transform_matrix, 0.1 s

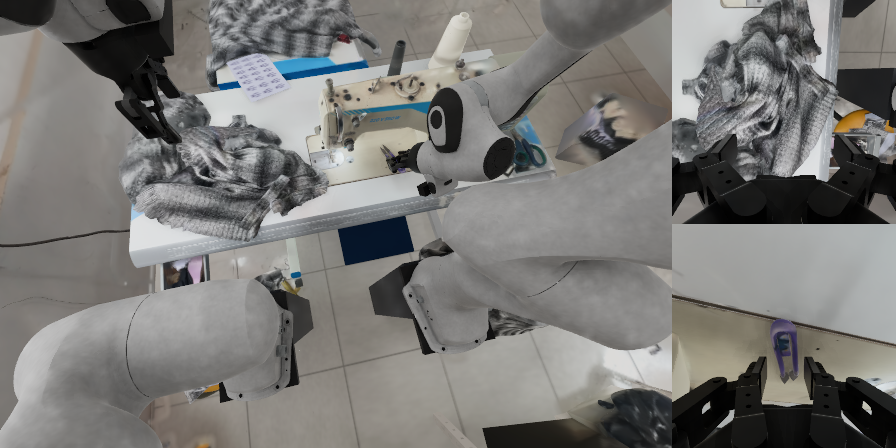R 363 -220 26, 57 20 -80, -31 95 1, 34. L 340 234 320, 3 0 -100, -100 -1 -3, 85. Camera -6 34 660, 31 -6 -95, -20 -98 0
right matrix: -0.758 -0.312 0.573 0.363 -0.242 0.950 0.197 -0.220 -0.606 0.011 -0.795 0.026; gripper: 0.034
left matrix: 0.010 -1.000 0.027 0.340 -1.000 -0.010 -0.005 0.234 0.005 -0.026 -1.000 0.320; gripper: 0.085

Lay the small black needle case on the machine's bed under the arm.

right matrix: -0.754 -0.311 0.578 0.364 -0.242 0.950 0.196 -0.220 -0.611 0.008 -0.792 0.027
